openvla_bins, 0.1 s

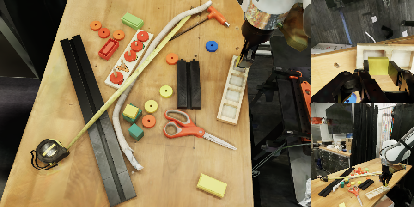R 246 -122 766, 2 44 90, -31 86 -41, 30. Camera 685, -1 -44 -90

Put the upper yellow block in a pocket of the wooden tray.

128 128 128 128 128 128 1
